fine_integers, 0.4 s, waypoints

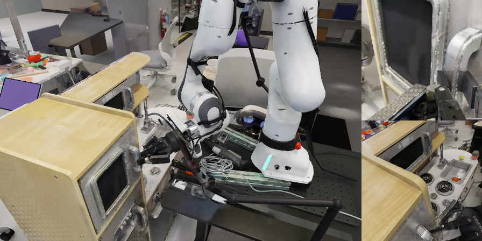R 407 294 312, 62 76 -20, 77 -64 0, 22. Camera 47 764 857, 34 -76 -56, -91 -41 0
40675,29427,31154,-18916,-8871,-15387,2191

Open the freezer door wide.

38152,30102,31062,-18970,-8916,-15293,37
